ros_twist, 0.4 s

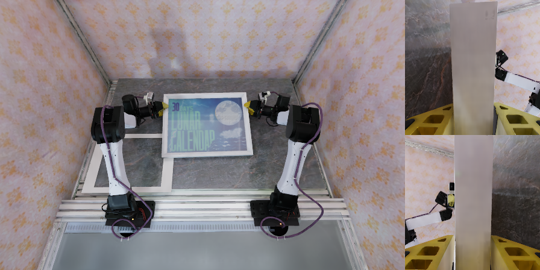R 502 -233 68, 32 94 -8, 20 -15 -97, 27. L 495 190 69, 29 -95 -7, -20 -13 97, 27. Camera -112 3 852, 49 0 -87, 0 -100 0

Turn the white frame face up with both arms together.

right_twist: {linear: {x: -0.004, y: 0.004, z: -0.003}, angular: {x: 0.00, y: 0.01, z: 0.01}}
right_gripper: {position: 0.067}
left_twist: {linear: {x: 0.001, y: 0.000, z: 0.000}, angular: {x: 0.00, y: 0.00, z: 0.00}}
left_gripper: {position: 0.000}
